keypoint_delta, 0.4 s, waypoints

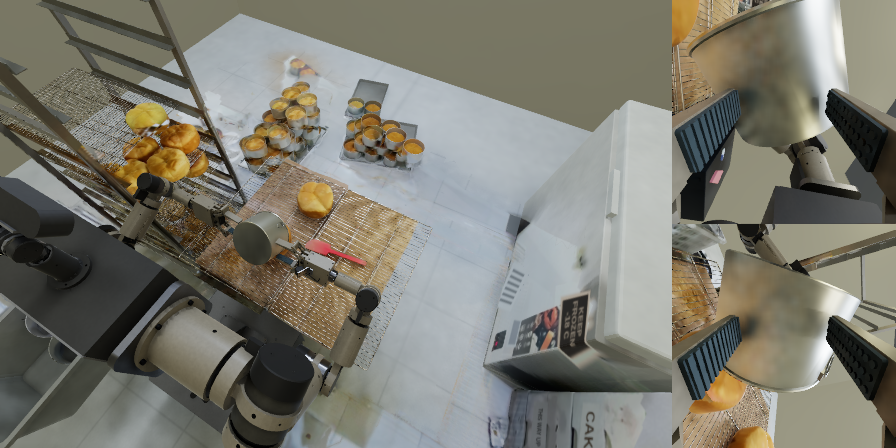R -167 837 406, -89 0 46, 12 -96 24, 63. L -298 835 478, 87 -1 -50, 13 -96 24, 63. Camera 1036, 1 86 51, 100 -1 0

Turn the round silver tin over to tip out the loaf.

R499513470509500514481504461 L502512467479507462508502515
